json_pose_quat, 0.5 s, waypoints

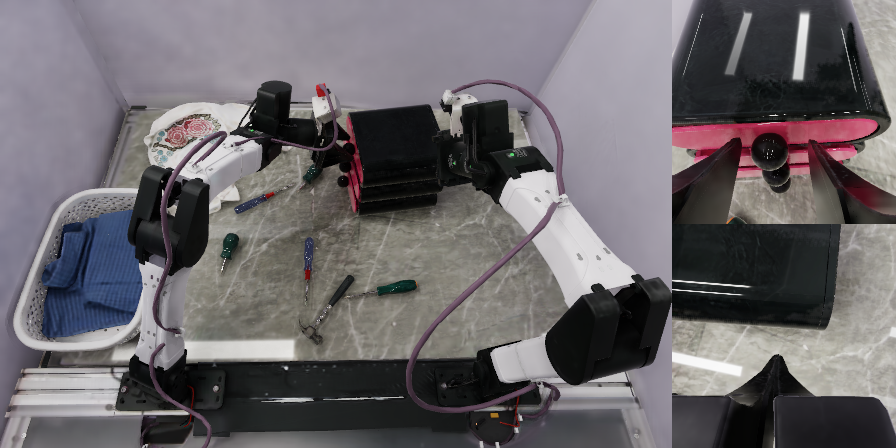R 378 -222 210, 71 15 -69, 21 -98 0, 0. L 475 -38 173, 13 -97 -21, -99 -13 -5, 55. Camera -124 9 860, 50 -3 -86, -2 -100 2
{"right": {"position": [0.378, -0.222, 0.210], "rotation": [0.042, -0.914, -0.098, -0.391], "gripper": 0.000}, "left": {"position": [0.475, -0.038, 0.173], "rotation": [0.402, 0.574, -0.525, 0.483], "gripper": 0.055}}

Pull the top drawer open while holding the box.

{"right": {"position": [0.383, -0.219, 0.184], "rotation": [0.043, -0.914, -0.103, -0.389]}, "left": {"position": [0.479, -0.040, 0.157], "rotation": [0.400, 0.600, -0.510, 0.469], "gripper": 0.041}}
